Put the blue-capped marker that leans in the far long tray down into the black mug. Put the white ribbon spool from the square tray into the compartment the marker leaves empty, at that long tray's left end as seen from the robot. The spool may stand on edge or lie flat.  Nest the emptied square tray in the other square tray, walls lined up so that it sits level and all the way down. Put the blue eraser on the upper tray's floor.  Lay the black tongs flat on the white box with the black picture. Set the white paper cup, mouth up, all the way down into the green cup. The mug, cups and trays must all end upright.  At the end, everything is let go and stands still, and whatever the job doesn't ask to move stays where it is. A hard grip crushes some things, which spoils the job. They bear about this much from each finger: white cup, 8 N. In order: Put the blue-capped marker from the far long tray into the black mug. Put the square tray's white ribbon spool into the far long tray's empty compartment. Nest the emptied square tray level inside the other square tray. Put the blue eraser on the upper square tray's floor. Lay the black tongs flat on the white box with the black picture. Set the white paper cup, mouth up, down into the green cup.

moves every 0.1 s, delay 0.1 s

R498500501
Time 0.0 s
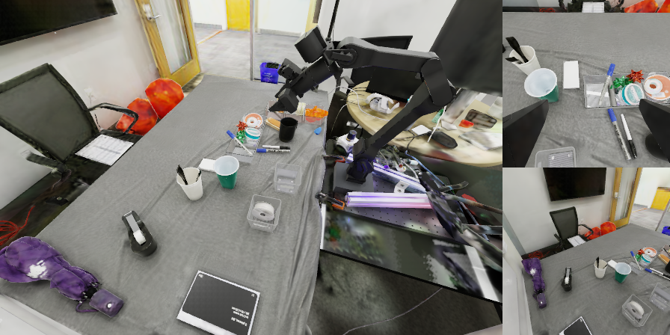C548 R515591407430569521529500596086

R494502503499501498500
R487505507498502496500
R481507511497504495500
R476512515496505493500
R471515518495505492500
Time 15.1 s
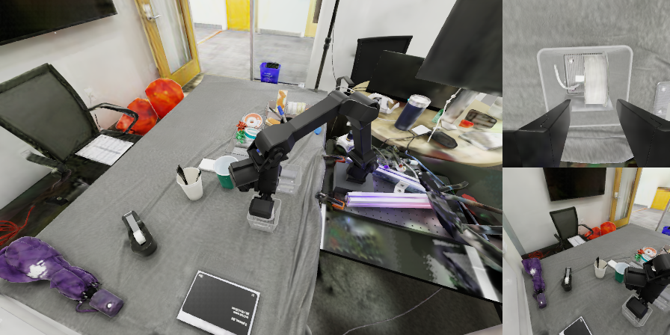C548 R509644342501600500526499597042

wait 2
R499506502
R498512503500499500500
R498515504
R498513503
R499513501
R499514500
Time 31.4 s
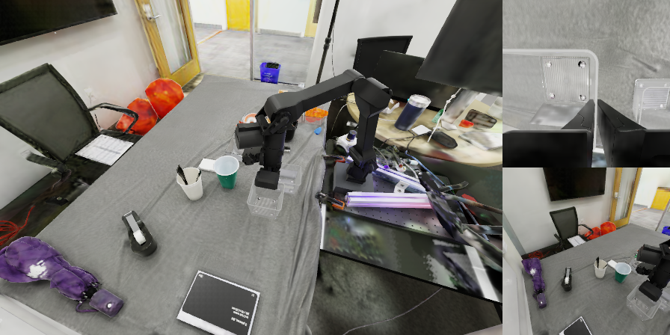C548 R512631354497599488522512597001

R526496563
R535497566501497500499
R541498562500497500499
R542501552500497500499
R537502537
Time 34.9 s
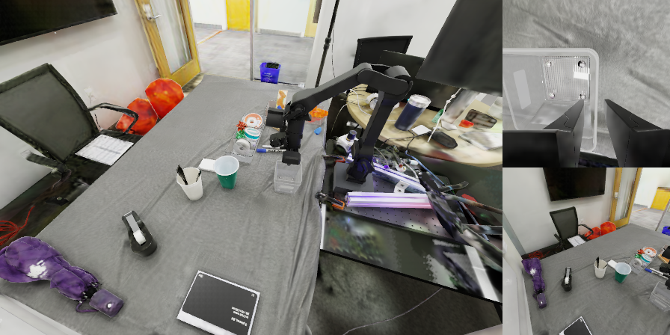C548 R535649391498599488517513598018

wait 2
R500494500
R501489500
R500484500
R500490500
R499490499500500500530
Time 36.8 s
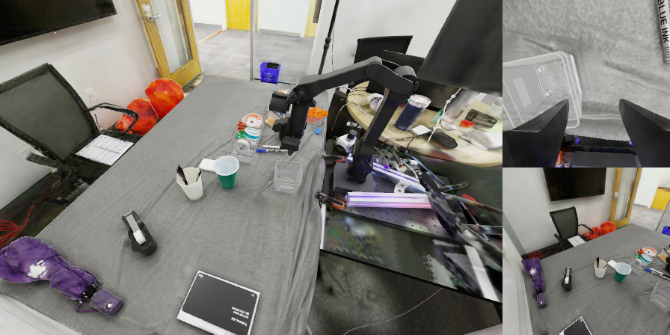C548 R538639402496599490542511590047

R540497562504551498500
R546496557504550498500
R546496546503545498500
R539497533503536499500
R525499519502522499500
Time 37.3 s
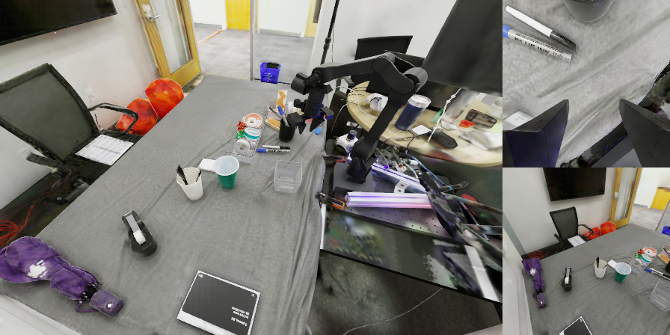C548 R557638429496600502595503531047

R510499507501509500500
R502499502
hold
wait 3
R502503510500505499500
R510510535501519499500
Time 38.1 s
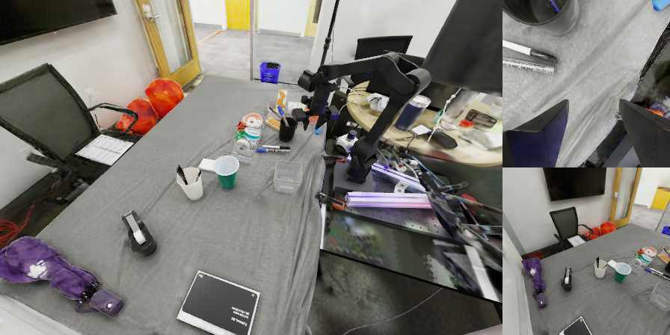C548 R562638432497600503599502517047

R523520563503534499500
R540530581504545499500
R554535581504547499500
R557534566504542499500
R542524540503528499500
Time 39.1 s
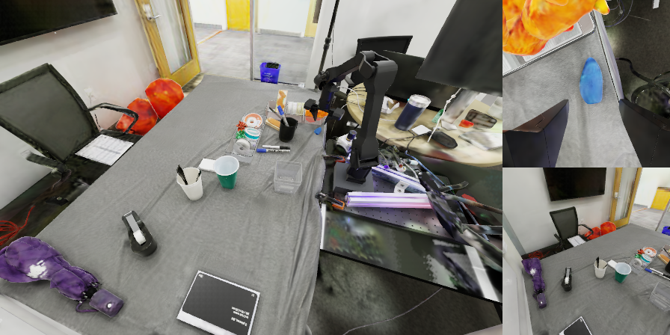C548 R586655471507599509581500441047

hold
R501507501500499500500
R502512502500497500500
R503515502500497500500
R503515502500496500500
R503513502500497500500
R501514501
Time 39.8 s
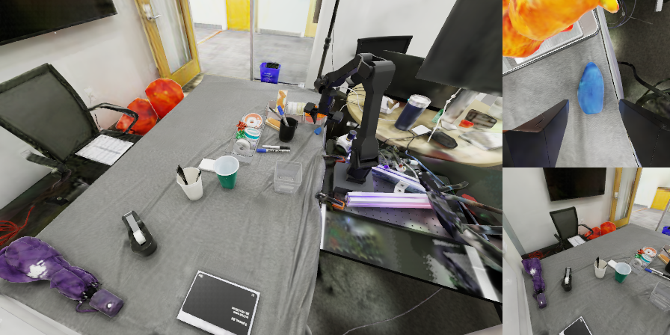C548 R587661472507599510583500445047

R501515501
R501515501
R501514501
R501513501
R500509500
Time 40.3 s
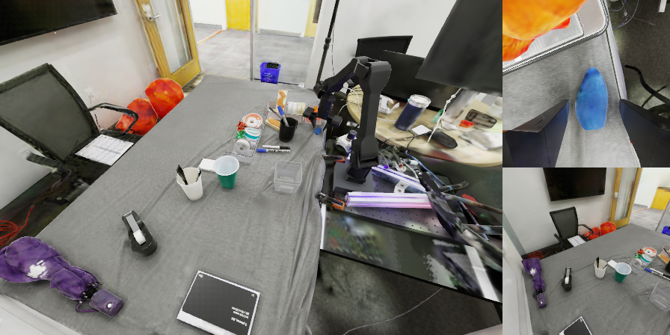C548 R587668473507599510584500446047

R500505501
R500504501
R501503500500500500474
R500501499500500500474
R500501499500500500488
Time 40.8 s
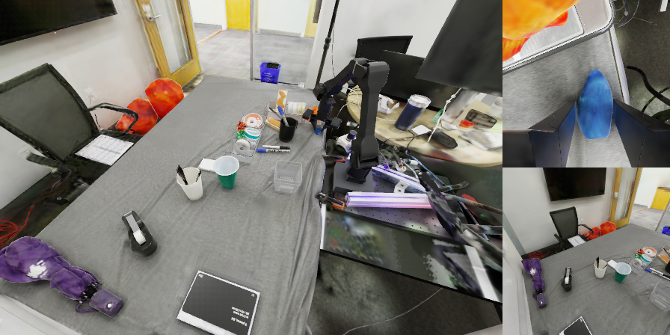C548 R587670473507599510584500446031

R500501499500500500494
R501501499500500500494
R499500500500500500494
R500495499500500500504
R499488499
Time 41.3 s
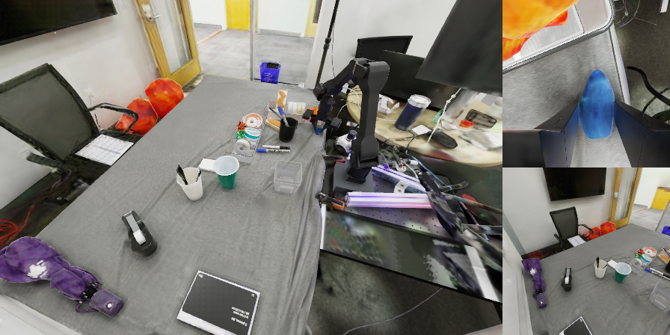C548 R588670473507599510584500446028

R499485499
R499484499
R500484499
R499485499
R499490500
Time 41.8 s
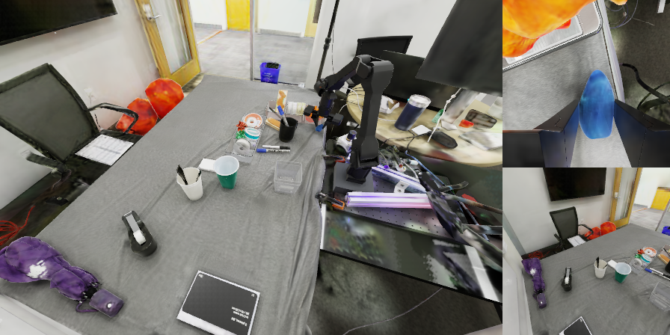C548 R587663472507599510584500446028

R500496500
hold
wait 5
R492496494499496500500
R473486478499487500500
R452476454498475500500
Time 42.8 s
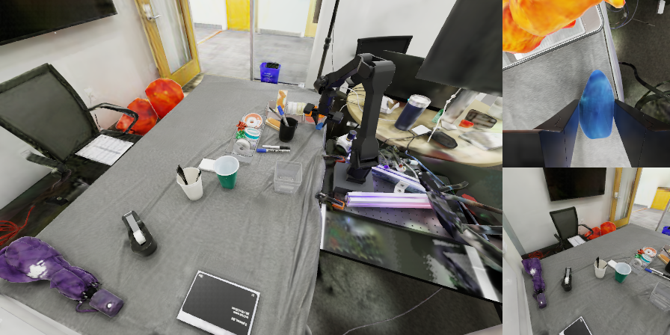C548 R585660470506599510586500449028

R445470436498467499500
R452472429497465499500
R466479435498469499500
R483488456498480500500
R494496481499492500500
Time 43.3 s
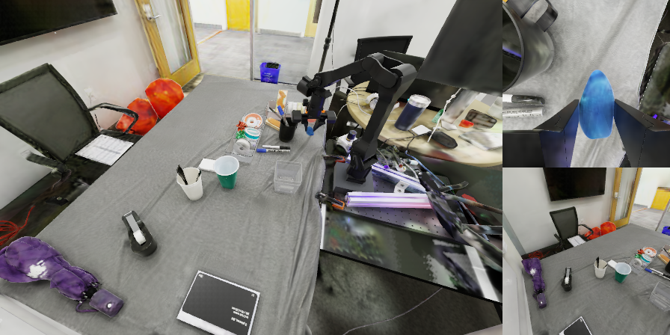C548 R564647441502600508600498498028

R499499496
hold
hold
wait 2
R497499498500498500500
R489499493500492500500
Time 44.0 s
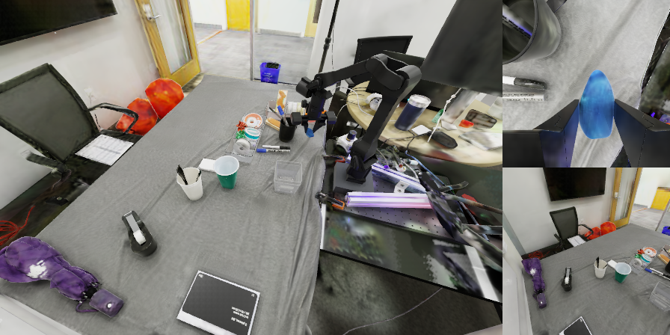C548 R563646438501600508600499503028

R478497485499484500500
R467495475499477499500
R461493467499471499500
R459494457498466499500
R460493449498463499500
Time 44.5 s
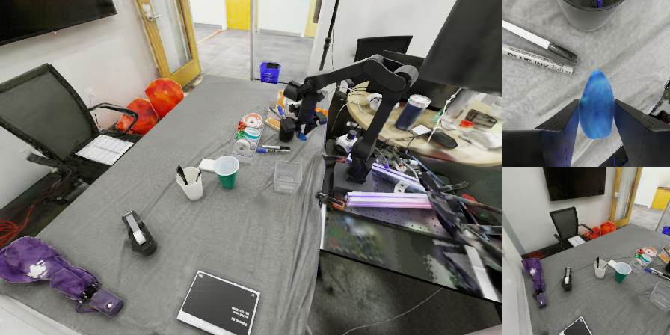C548 R549644427500600506593498537028

R462492442498462499500
R467493438498461498500
R474492437499462498500
R482493439499464499500
R489493444499468499500
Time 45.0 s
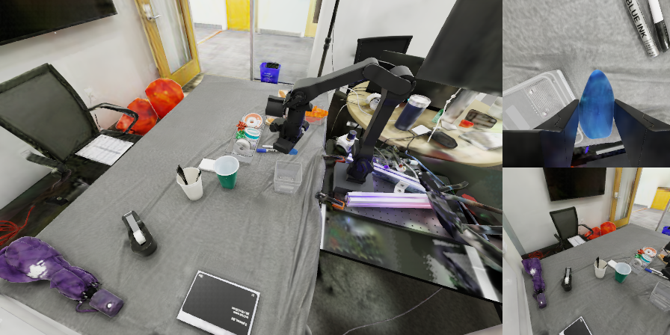C548 R535641401499600503556498583028

R494495453499474499500
R496495465499480499500
R499498480499488499500
R500500492500495500500
R500500498
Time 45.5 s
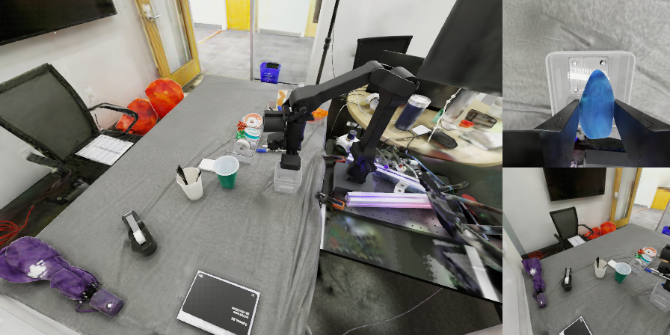C548 R532638380500600500517500598028

hold
hold
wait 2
R500506499
R499512500
R500516500
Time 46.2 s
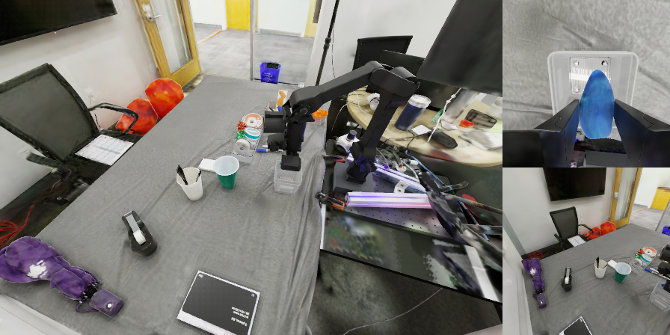C548 R532640380499600500516500599028

R500516500
R500516500
R500516500
R500516500
R499515500
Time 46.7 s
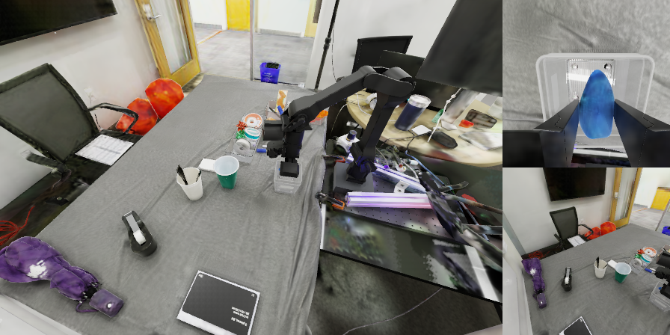C548 R532647380499600500516500599028

R500509500
R501510500
R501513500
R500516501
R500515501
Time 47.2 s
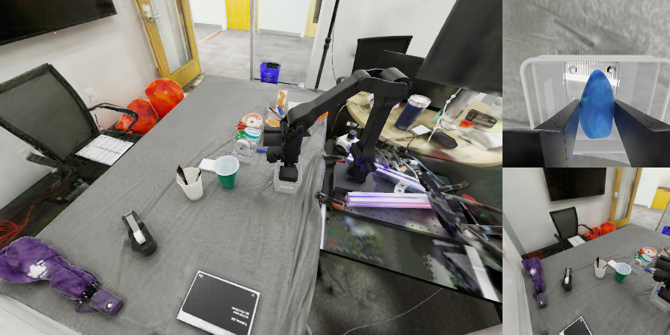C548 R532653380499600500516500599028

R500515500
R500516500
R500512500
R500508500
R500505500
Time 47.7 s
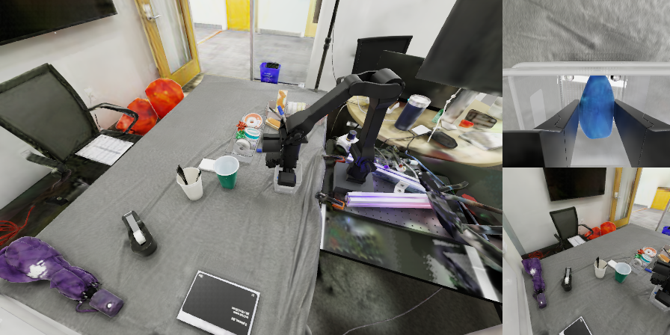C548 R531660380499600500517500599028

R501503500500500499514
R501502500500500499510
R500501500500500500505
hold
hold
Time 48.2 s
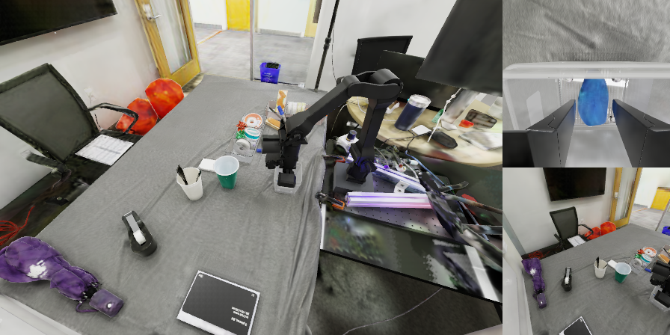C548 R531661380500600500517500599035

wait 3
R500494501
R500488500
R500484500
R500484500
R500485500
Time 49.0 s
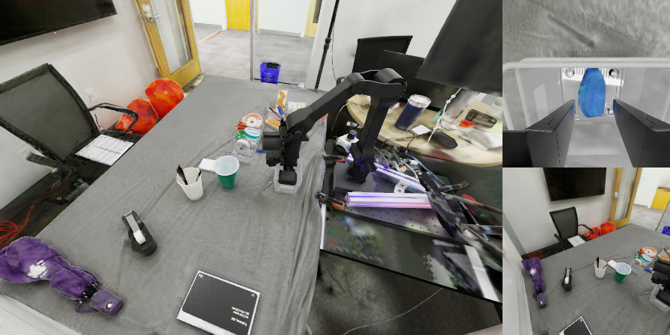C548 R532657380500600500517500599036

R500484500
R500484499
R499485500
R500485500
R500485500
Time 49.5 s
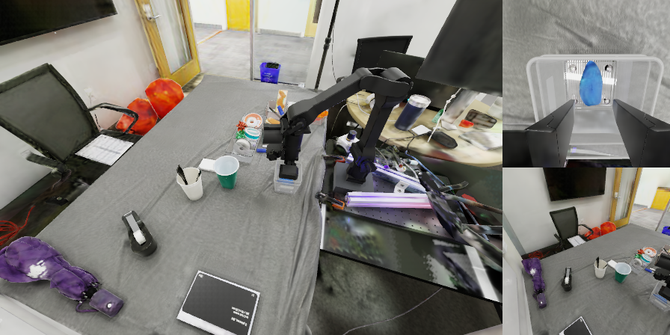C548 R532649380500600500517500599036

R500484500
R500490500
R501496500
hold
hold
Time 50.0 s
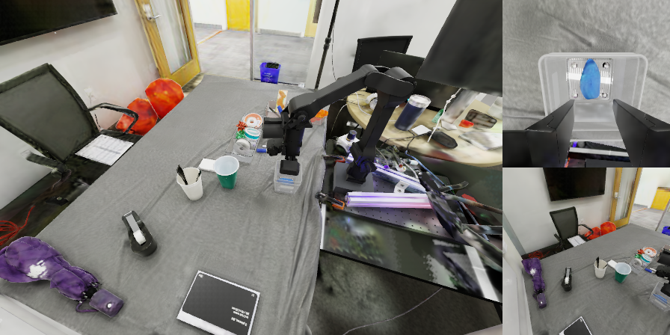C548 R532644380500600500517500599036

hold
R491498499500500503500
R471496498500498511500
R445490495500496521500
R429482493500496527500
R426475490501495529500
R438474491501496526500
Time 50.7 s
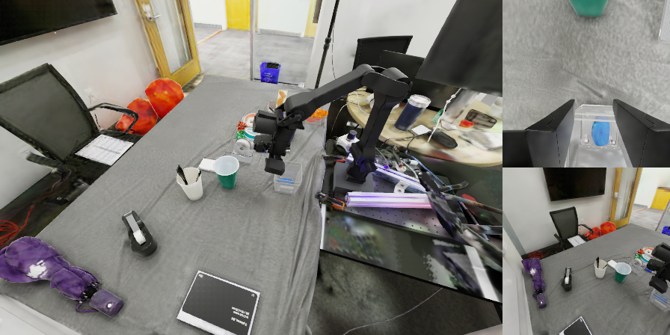C548 R513641378476597499513504599036

R461482493500497517500
R484492497500499507500
R496498500
hold
hold
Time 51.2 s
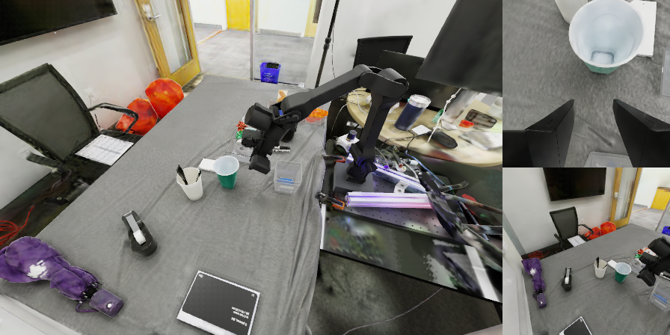C548 R496635375453588498507506600036

hold
R497500500
R492500498500499503500
R485500497500499506500
R480501496500499509500
R475500495500498511500
R471499494501498513500
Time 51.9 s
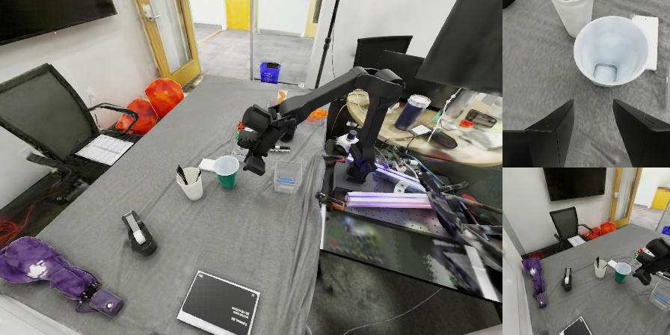C548 R489635374445583497506507600036

R469498493501498515500
R468496492500497516500
R469495492500497517500
R470492491500498518500
R472491491500498517500
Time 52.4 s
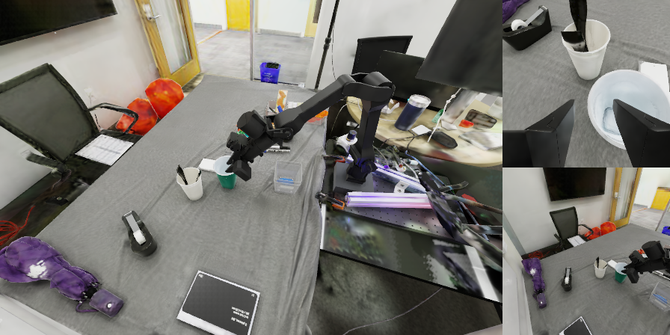C548 R474633371425565495500507600036

R476490490500498516500
R480490492500498516500
R484489493500498515500
R487491494500499512500
R491493495500499510500
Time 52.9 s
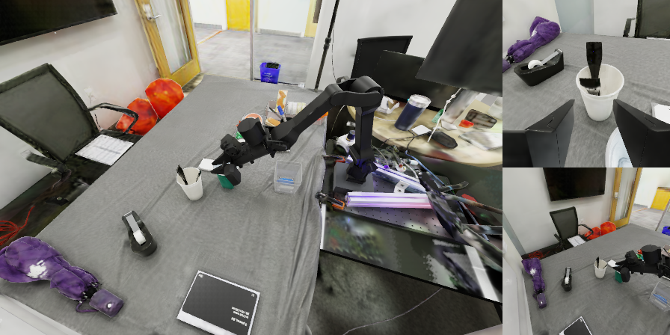C548 R463629366410542492495507600036

R493494495500499508500
R497497497500499504500
hold
hold
hold
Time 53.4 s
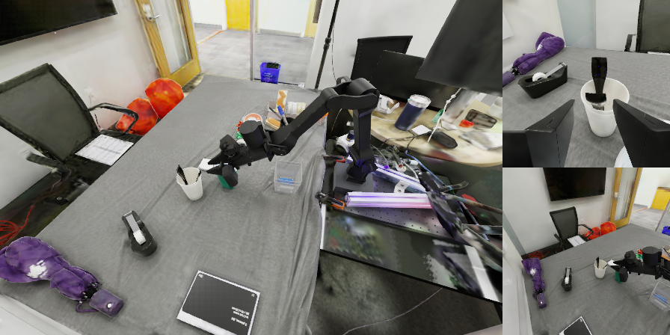C548 R460627365407534491493507600036

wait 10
R499506501500500502509
R499511502501500503509
R499515502501500503500
R495513502
R491512502501500502500
R488508500
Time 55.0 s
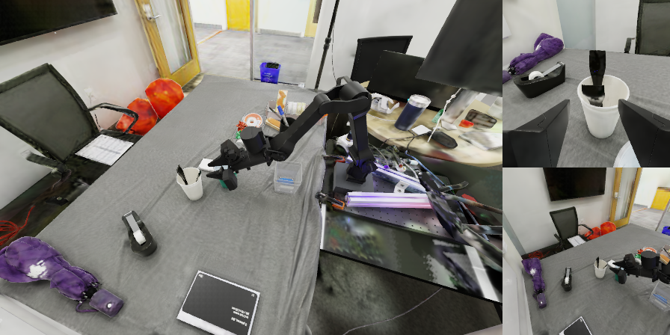C548 R459631366405530491493505600046

R487506499
R486504499
R486505499
R485504499
R488503499
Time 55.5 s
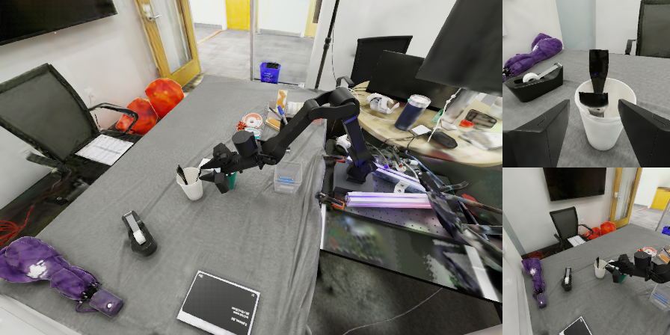C548 R452634365405529491492505600046

R493503500
R495502500
R497501501500501500473
R499501500500500500473
R500502500500500499487
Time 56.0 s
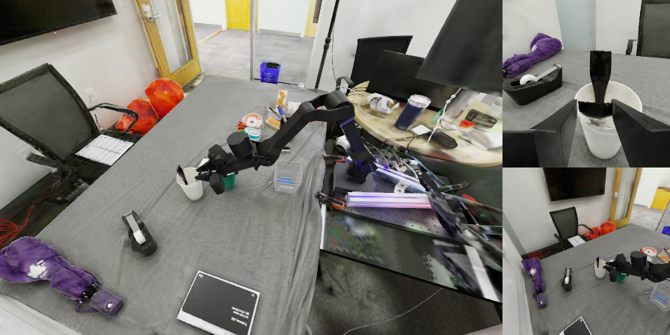C548 R449635365405529491492505600028

R500502500500500499494
R500501500500500500494
R501501500500500500494
R501495500500500500504
R500489502
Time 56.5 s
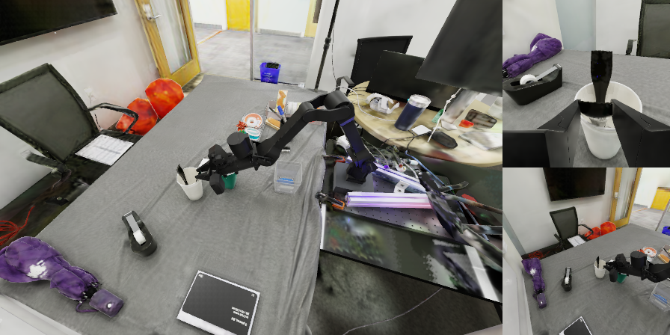C548 R449635365405529491492505600025

R501485500
R500483499
R500484500
R500484499
R500484499
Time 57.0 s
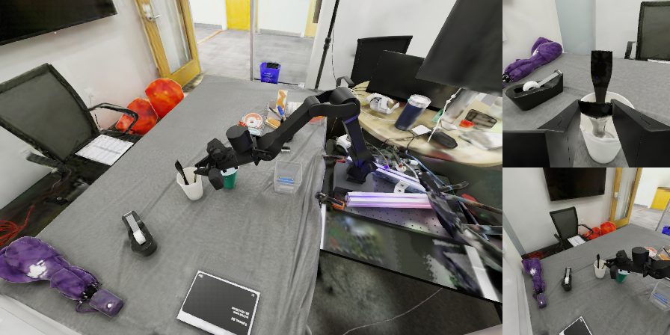C548 R449628365405530491493505600025

R501485500
R501490499
R500489500
R500487500
R500483500
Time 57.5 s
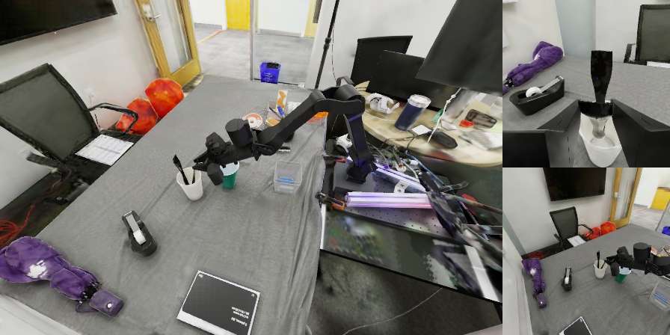C548 R449623365405530491493505600025

R501484499
R501485499
R501484499
R500484500
R500484500
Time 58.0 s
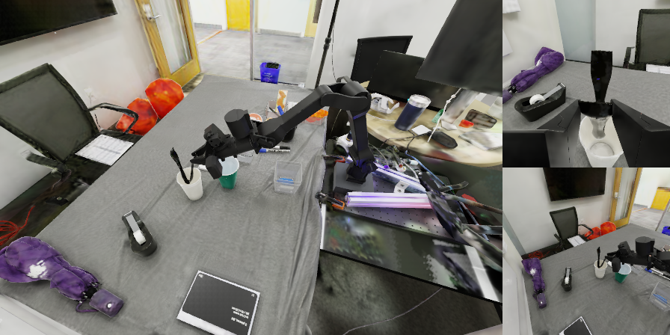C548 R449615365405530491493505600025

R500484499
R501483499
R501484499
R501484499
R501483499
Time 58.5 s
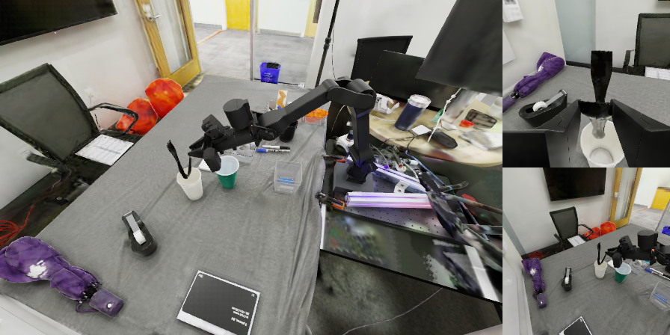C548 R449607365405530491493505600025

R500484500
R500484499
R501484499
R501486499
R501488500
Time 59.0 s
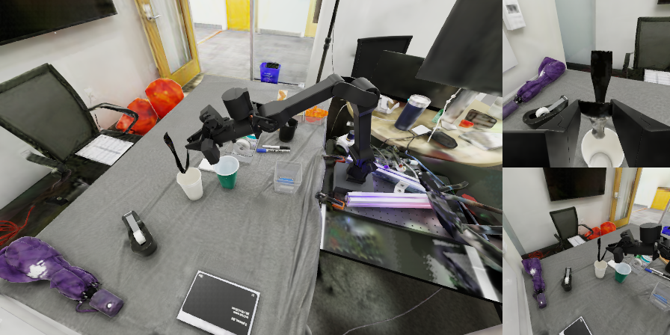C548 R449600365405530491493505600025

R500494500
R500497500
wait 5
R500501498
R500502494503498500500
R500506487507496500500
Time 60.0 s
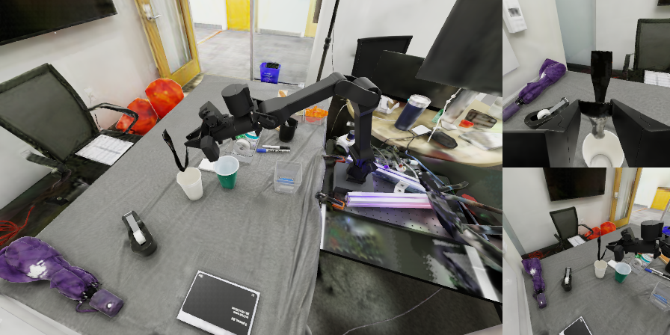C548 R449598365405530491492505600025

R500510480510494499500
R500514473513492499500
R501516468516491500500
R502518463518489500500
R503521458520487501500
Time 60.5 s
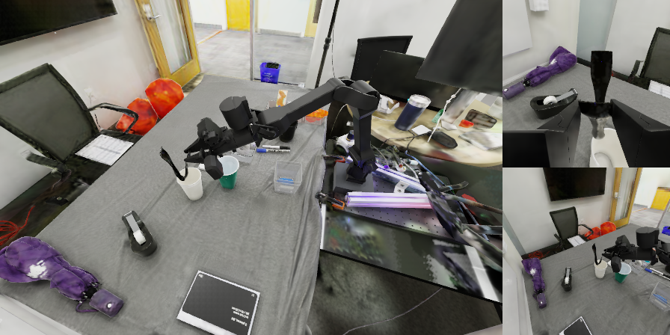C548 R450604352407532484478484596025

R505522454522486501500
R508525451524484502500
R511525449525483503500
R513526448525482504500
R516528447525482504500
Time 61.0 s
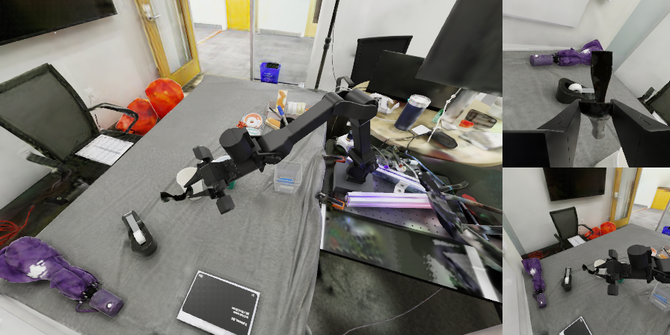C548 R454616328412538472454449573025

R519529446526481505500
R521527447526480506500
R524529448526480507500
R526528451525480508500
R526526454523481508500
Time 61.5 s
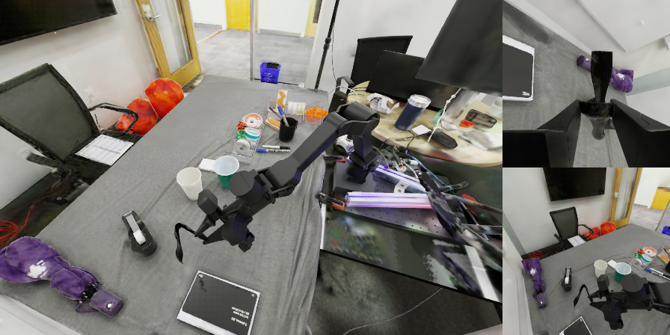C548 R466629302420545459444421524025

R527525456522481508500
R527524460521482508500
R527523464519483509500
R525520468517484508500
R523518474515486507500
